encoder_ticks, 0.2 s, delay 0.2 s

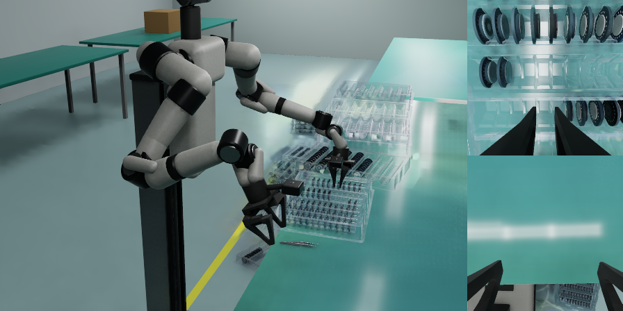R joints 21 36 33 -140 65 89 19, 411 -331 229, 46 1 -89, 1 -100 0, 89. L joints 13 54 5 -103 -27 -2 -76, 421 357 80, 2 -25 -97, -100 -5 -1, 17. Torso joints 709. Base. Camera 744 -1402 830, -36 87 -34, 92 38 0
2286,2461,2418,459,2782,3063,2268,89,2191,2665,2110,877,1746,2028,1185,17,709,0,0,2048

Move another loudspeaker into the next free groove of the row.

2286,2461,2418,459,2782,3063,2268,90,2099,2589,2046,953,1691,2034,1176,18,709,0,0,2048
